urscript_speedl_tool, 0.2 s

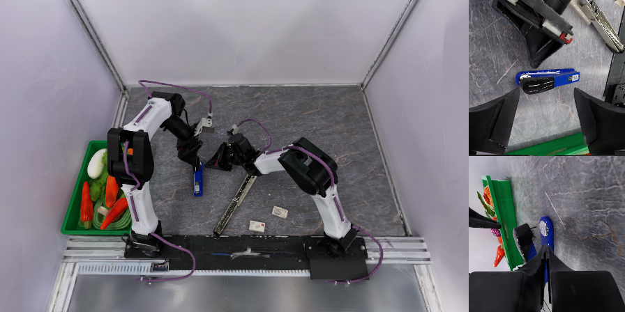R -121 921 478, -78 51 37, 55 83 3, 0. L -157 845 473, 59 77 -26, 7 -36 -93, 80. Camera 954, -2 87 48, 100 2 0

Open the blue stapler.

speedl(in_tool([-0.005, -0.007, 0.003, 0.04, -0.02, -0.02]), a=5) # right
rq_move(255) # right
speedl(in_tool([-0.010, -0.009, 0.011, -0.02, -0.01, 0.01]), a=5) # left
rq_move(0) # left
